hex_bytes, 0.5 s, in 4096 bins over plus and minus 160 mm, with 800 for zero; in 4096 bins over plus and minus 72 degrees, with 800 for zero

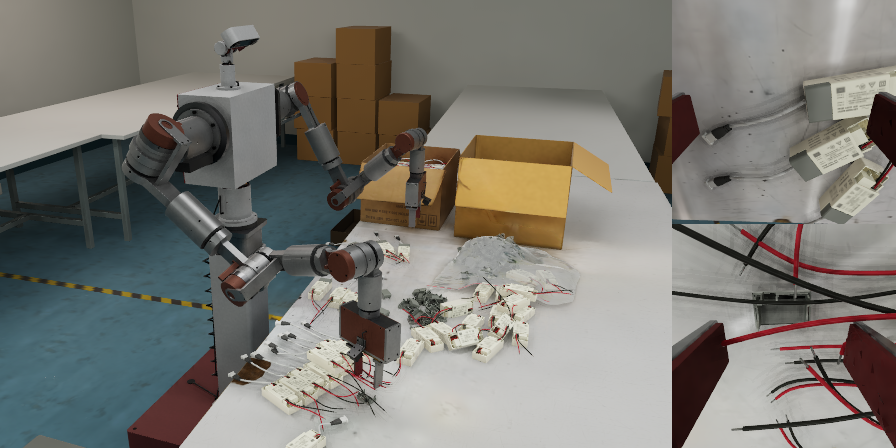R 73 824 1249, 0 100 -1, -66 1 76, 57. L 280 766 2150, 0 100 3, -30 3 -95, 84. Camera 885, 0 34 94, 100 0 0

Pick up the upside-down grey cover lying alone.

80F7FE8697FF8007E7593800800800800800800000
